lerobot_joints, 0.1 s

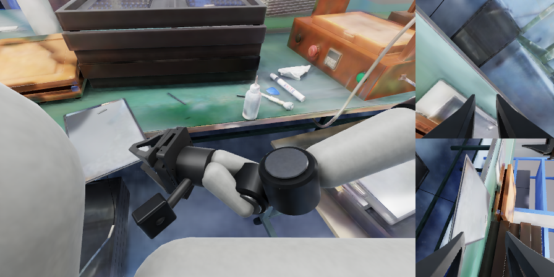R joints -77 35 -103 -141 -26 36 8, 286 173 64, 37 89 -26, 10 24 97, 41. L joints -60 100 -47 -76 5 -62 -85, 330 542 102, 0 0 -100, -87 49 0, 21. Torso joints 360. Base. Camera 63 60 341, 70 0 -72, 0 -100 0
{"right_j1.pos": -76.9, "right_j2.pos": 34.5, "right_j3.pos": -103.2, "right_j4.pos": -140.8, "right_j5.pos": -26.3, "right_j6.pos": 35.5, "right_j7.pos": 8.3, "right_grip.pos": 46, "left_j1.pos": -59.9, "left_j2.pos": 99.5, "left_j3.pos": -47.4, "left_j4.pos": -75.9, "left_j5.pos": 5.3, "left_j6.pos": -62.5, "left_j7.pos": -85.3, "left_grip.pos": 23, "t1.pos": 360.0, "forward.pos": 0.0, "left.pos": 0.0, "turn_left.pos": 0.0}

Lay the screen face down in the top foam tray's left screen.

{"right_j1.pos": -75.8, "right_j2.pos": 33.5, "right_j3.pos": -103.4, "right_j4.pos": -139.5, "right_j5.pos": -27.5, "right_j6.pos": 35.7, "right_j7.pos": 9.9, "right_grip.pos": 45, "left_j1.pos": -59.9, "left_j2.pos": 99.5, "left_j3.pos": -47.4, "left_j4.pos": -76.3, "left_j5.pos": 4.2, "left_j6.pos": -63.3, "left_j7.pos": -83.9, "left_grip.pos": 22, "t1.pos": 360.0, "forward.pos": -0.2, "left.pos": -0.1, "turn_left.pos": 0.0}
